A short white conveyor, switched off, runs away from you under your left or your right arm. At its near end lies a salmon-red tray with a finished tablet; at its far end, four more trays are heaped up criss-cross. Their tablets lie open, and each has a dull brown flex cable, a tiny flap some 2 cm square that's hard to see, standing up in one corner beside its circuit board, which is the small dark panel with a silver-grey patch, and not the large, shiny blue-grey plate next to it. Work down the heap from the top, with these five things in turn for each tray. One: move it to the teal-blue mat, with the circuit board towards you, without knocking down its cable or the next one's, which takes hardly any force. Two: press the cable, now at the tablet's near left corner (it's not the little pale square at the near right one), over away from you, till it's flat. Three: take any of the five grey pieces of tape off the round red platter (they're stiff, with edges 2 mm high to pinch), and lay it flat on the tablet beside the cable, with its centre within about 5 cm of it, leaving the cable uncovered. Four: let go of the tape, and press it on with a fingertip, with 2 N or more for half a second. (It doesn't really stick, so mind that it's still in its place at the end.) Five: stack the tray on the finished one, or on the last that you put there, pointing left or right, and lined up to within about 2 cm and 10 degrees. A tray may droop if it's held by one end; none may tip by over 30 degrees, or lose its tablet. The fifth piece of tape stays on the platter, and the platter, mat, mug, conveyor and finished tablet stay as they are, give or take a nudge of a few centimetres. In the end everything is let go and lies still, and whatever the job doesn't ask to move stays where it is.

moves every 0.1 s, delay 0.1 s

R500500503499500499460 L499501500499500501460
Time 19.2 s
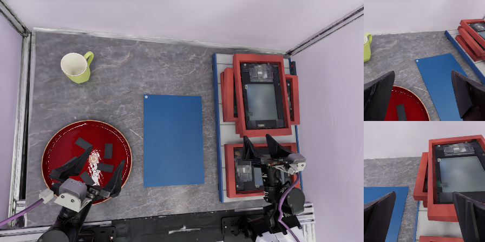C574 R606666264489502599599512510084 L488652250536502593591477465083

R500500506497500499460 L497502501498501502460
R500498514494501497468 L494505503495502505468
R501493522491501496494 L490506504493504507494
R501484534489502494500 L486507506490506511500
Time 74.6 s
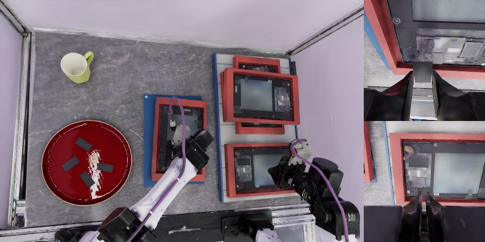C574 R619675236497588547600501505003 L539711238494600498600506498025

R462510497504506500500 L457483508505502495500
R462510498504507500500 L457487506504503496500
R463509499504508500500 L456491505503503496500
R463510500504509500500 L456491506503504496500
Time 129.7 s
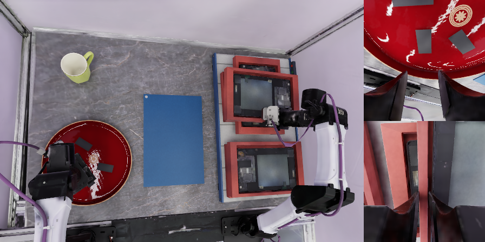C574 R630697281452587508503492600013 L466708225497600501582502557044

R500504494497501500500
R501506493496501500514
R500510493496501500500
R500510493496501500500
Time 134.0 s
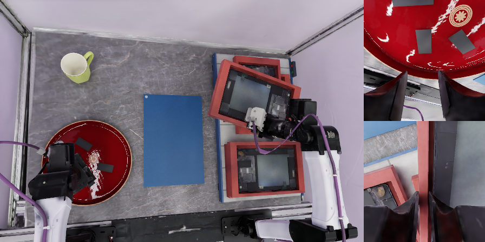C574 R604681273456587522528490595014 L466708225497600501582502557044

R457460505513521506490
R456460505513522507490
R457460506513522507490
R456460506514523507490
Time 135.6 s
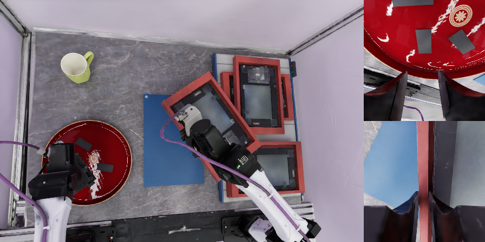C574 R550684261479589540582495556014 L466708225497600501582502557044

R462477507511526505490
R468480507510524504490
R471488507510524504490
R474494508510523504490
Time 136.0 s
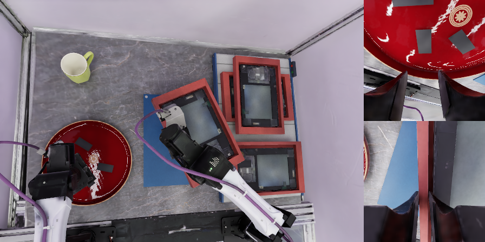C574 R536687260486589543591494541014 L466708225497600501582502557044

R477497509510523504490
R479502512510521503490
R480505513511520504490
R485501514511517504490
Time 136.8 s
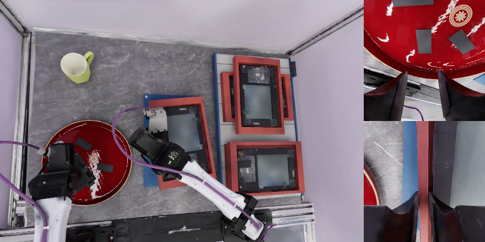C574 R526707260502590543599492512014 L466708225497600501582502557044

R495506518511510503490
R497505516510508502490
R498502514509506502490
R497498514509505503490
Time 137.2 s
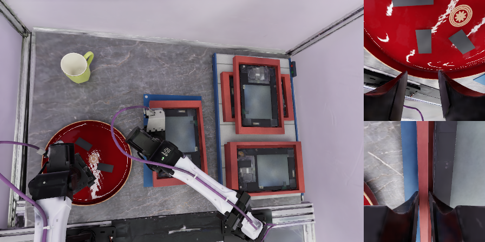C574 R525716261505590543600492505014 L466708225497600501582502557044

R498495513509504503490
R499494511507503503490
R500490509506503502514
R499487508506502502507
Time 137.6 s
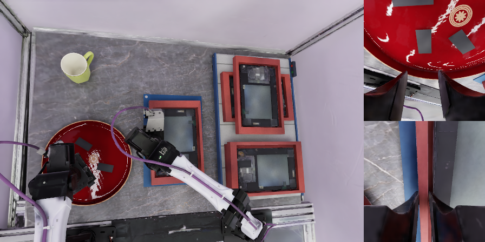C574 R524720261505590544600493503014 L466708225497600501582502557044

R499485507506502502506
R500482507506502502500
R500465507505502503500
R500449506505502503500
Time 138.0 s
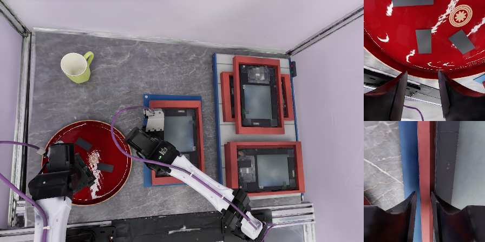C574 R524720262505589544600493503020 L466708225497600501582502557044

R502432498506502504500
R504422490507502505500
R511438474506502504487
R511442463507502505487
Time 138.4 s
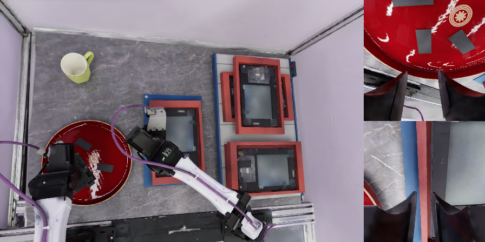C574 R526712260506590544600492503018 L466708225497600501582502557044

R509446461508502507492
R504454463510502509500
R503464466511503510500
R504472467511504509500
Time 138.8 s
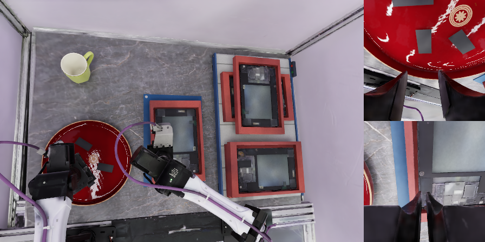C574 R531705245507590542599490505005 L466708225497600501582502557044

R500472476511504510500
R496470482511504511500
R497469487511505511500
R498470489510504510500
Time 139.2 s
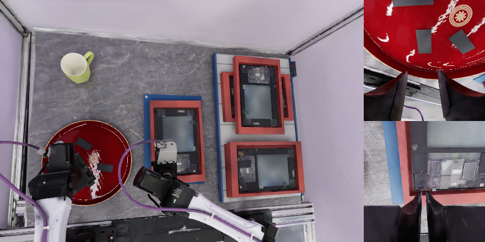C574 R534706234507590543599490505005 L466708225497600501582502557044

R498471490510504509500
R497471492509503509500
R497472495509503509500
R497473499509503509500
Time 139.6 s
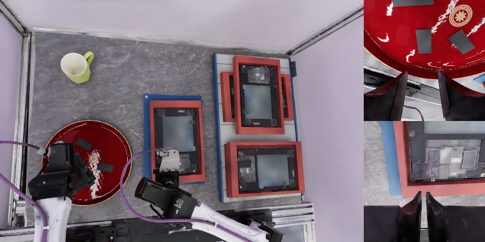C574 R535706229506589544600491504005 L466708225497600501582502557044

R497473500509503509500
R497472499509503509500
R496472498509503508500
R496472497509502508500
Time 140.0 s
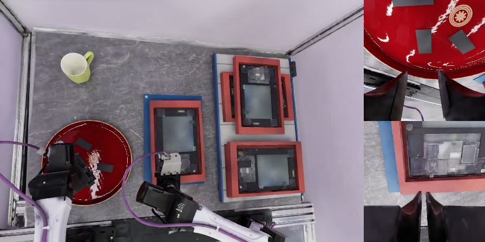C574 R536706227506589545600492503005 L466708225497600501582502557044

R496473500508502508500
R498474502508502508500
R497473505508503508500
R496473505508503508500
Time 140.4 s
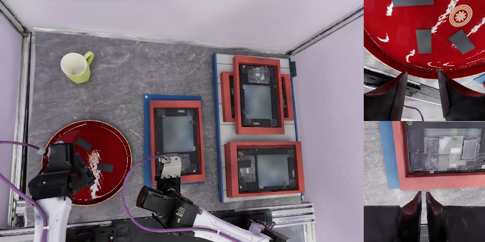C574 R536705225506589546600492504005 L466708225497600501582502557044

R495473506508503508500
R496473506508502508500
R496475505507502507500
R496481504505501505500
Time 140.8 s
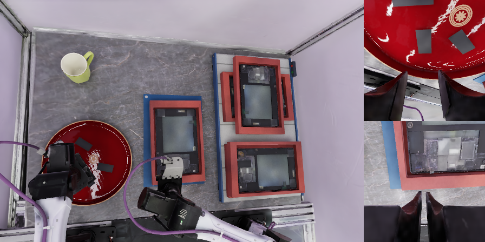C574 R536702226503587548600495502005 L466708225497600501582502557044

R498492502503501502500
R498500501
R498502501
R498502501
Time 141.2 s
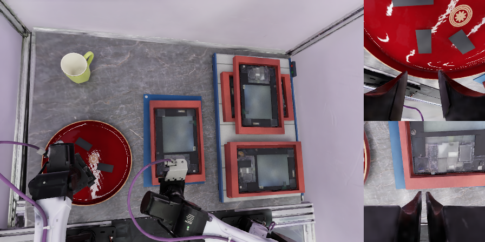C574 R535698226501585552600499500005 L466708225497600501582502557044

R498502500
R498502500
R498502500
R498502500
R498502500
R498502500
R499503500
R500503500
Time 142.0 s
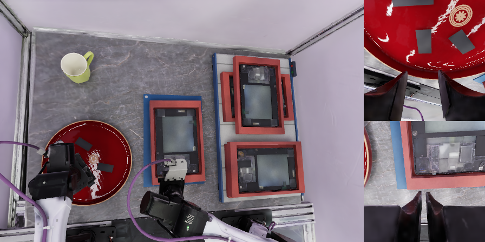C574 R535698227501585552600499500005 L466708225497600501582502557044

R501502499
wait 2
R501506498499499500500
R502512498
R503525496499497500500
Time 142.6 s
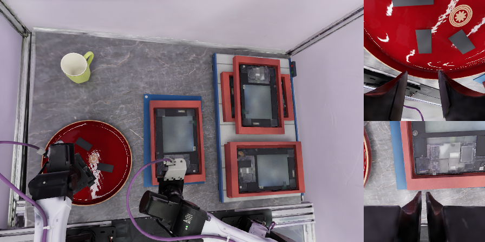C574 R534699227501585552600499500005 L466708225497600501582502557044

R505538495498496499500
R505541497498496499500
R500536502499496501500
R497526510500497503500
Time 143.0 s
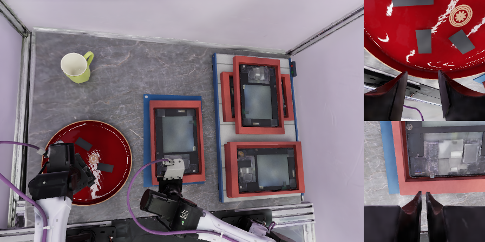C574 R536708226501586552600497502005 L466708225497600501582502557044

R498522516
R500516520
R502513523
R503511516
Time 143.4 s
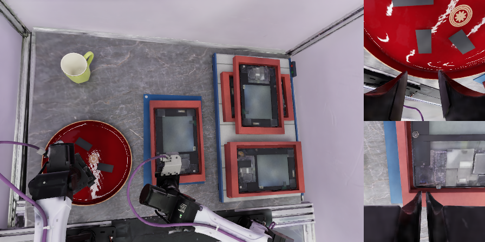C574 R534713230499585553600500503005 L466708225497600501582502557044

R501510513498498499500
R499508512
R499506512
R499506509
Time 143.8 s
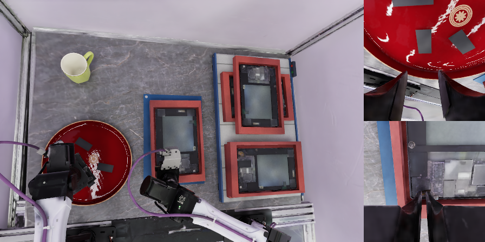C574 R535715234500585552600497504005 L466708225497600501582502557044

R499506506498499501500
R499508503
R500508502
R502509500497499500500
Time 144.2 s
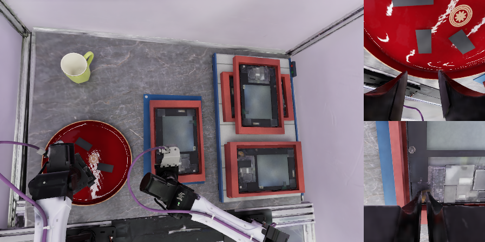C574 R535717235500585552600497504005 L466708225497600501582502557044

R503509498497499500500
R504509498497499499500
R505509499497499499500
R505509499497499499500
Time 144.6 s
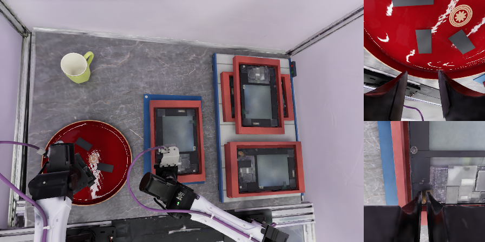C574 R534717235499585552600498505005 L466708225497600501582502557044

R505508499497499499500
R505508499497500499500
R505508499497500499500
R506508499
R505506498
R505506497
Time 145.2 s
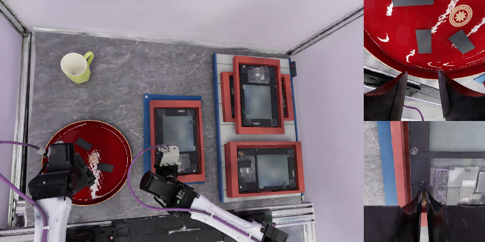C574 R534718236499586551600499505005 L466708225497600501582502557044

R505506496
R505506496
R506506496
R504502497499500499500
R503499499500500500500
R500487501501500501500
R498475503502500503500
R502462504503501503500 L500504501500499500500
R506449505503501504500 L500509501500497499500
R515443507504501504535 L499521503500495499500
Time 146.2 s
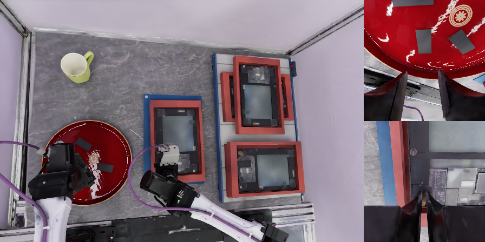C574 R535717236500586550600497505005 L466708225497600501582502557044

R521441508505501506535 L499533504500493500500
R531448508505500505525 L499537504500493500500
R540461506504500503500 L499536506501494500500
R547474503 L499529508503496500500
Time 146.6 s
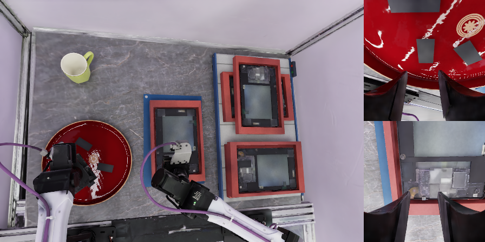C574 R542706238498585553600500503039 L466716224498600498580503560044

R546478503 L498525507503497501500
R543477504503499501500 L498518505502497501500
R540475505504499503500 L498513504
R539474506505499503500 L499507504
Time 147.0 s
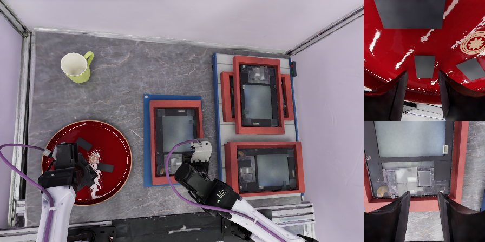C574 R558703239501586551600497502039 L466723225498600499579503562044

R539475506505498503500 L499505502
R538476507505498503500 L499504500
R538477506504498503500 L499504499
R538478507504498503500 L499504499
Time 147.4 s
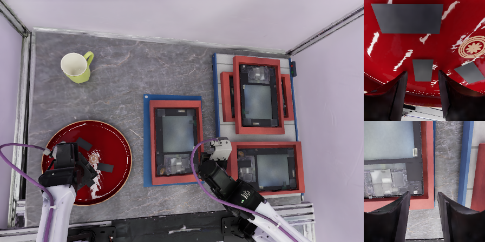C574 R573699241502585552600497500039 L466724226498600500579502562044

R538478506504497503500 L499504499
R525482504504497502500 L499503500
R521483503504496502500 L499503499500499500474
R519485503504496502500 L499503500500499501474
